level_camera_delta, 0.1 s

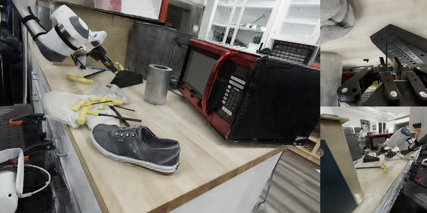R -163 238 911, 64 67 38, -47 -4 88, 24. Camera 304, 7 38 92, 98 -19 0

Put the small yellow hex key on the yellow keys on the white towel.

R500500500500500500498
